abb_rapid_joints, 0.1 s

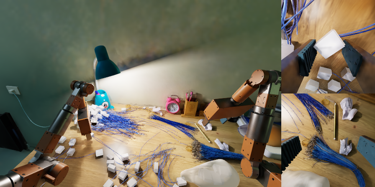R joints 157 -82 -83 -92 7 139 -15, 547 -347 158, 37 7 -93, 18 -98 -1, 88. L joints -141 -97 110 -77 -15 127 42, 585 279 43, 0 -1 -100, -93 -36 0, 40. Torso joints 0. Base. Camera 51 3 574, 88 0 -47, 0 -100 0
T_ROB_R: MoveAbsJ [157.3,-82.1,-83.1,-92.1,7.3,138.7,-14.7], vmax, fine, tool0;
T_ROB_R: g_MoveTo 88.0;
T_ROB_L: MoveAbsJ [-141.3,-96.7,109.9,-77.2,-14.9,126.8,42.0], vmax, fine, tool0;
T_ROB_L: g_MoveTo 39.6;
Set_torso [0.1];
Set_base [0.0,0.0,0.0];

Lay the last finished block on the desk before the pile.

T_ROB_L: MoveAbsJ [-140.5,-95.3,111.7,-79.4,-17.1,127.5,48.3], vmax, fine, tool0;
T_ROB_L: g_MoveTo 28.9;
